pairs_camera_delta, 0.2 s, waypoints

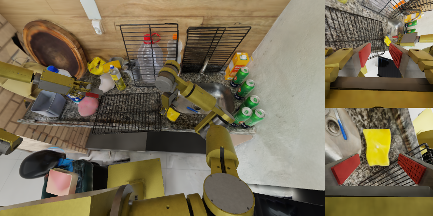R 43 11 790, 2 47 88, -60 71 -37, 81. L -306 -66 603, 68 19 70, 73 -27 -63, 42. Base. Camera 916, -2 -47 -88

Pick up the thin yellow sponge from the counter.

R: position x=+0 y=+3 z=+9 rotation rx=-0.1 ry=+0.0 rz=+0.2 grip=+2 | L: position x=+0 y=+1 z=+0 rotation rx=+0.0 ry=-0.6 rz=+0.2 grip=+2 | base forward=+0 left=+0 turn_left=-0.1
